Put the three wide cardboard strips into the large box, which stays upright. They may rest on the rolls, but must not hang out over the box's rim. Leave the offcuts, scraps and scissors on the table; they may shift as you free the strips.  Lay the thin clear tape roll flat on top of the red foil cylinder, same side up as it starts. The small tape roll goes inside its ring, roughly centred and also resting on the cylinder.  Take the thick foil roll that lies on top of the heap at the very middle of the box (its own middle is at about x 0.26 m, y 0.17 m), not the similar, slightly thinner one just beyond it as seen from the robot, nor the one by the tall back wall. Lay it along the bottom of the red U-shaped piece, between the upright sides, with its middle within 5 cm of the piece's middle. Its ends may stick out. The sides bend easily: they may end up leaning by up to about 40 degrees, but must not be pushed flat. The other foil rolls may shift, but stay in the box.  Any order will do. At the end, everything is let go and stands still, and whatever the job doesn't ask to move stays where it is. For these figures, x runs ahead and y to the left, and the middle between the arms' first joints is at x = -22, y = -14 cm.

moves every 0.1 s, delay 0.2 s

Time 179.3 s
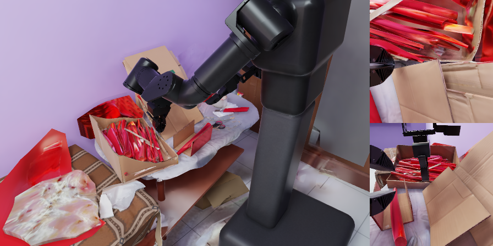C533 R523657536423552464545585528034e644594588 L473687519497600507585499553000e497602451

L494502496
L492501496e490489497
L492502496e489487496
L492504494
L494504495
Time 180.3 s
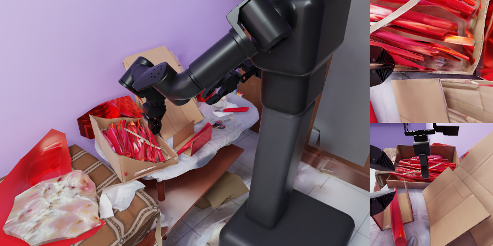C533 R523657536423552464545585528034e644594588 L469682516495599510584499554001e493596443

L521470477513501507519
L517477480510501506520
L515484487506501504512
L509492494503501501507
L503497498
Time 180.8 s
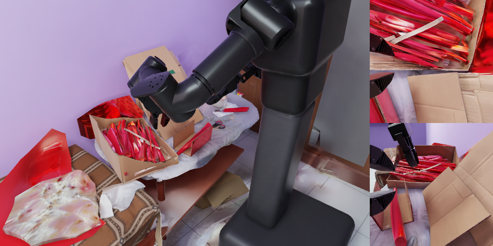C533 R523657536423552464545585528034e644594588 L476670506484595526585500553032e494592418

L501500500
hold
hold
hold
hold
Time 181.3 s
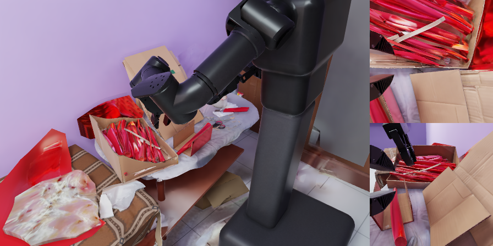C533 R523657536423552464545585528034e644594588 L476669505484595526585500553034e494591415

hold
hold
hold
hold
hold
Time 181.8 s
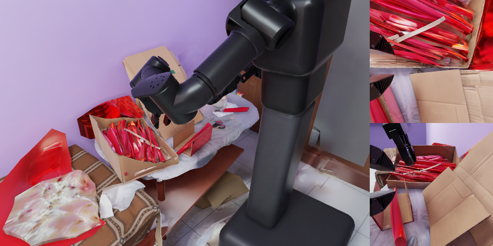C533 R523657536423552464545585528034e644594588 L476669505484595527585500553034e494591415

hold
hold
hold
hold
hold
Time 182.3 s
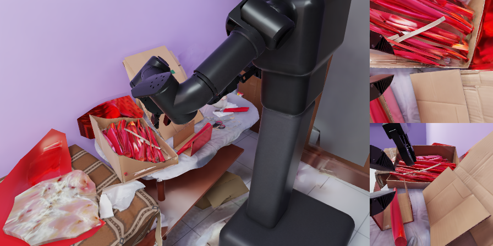C533 R523657536423552464545585528034e644594588 L476669505484595527585500553034e494591415

done
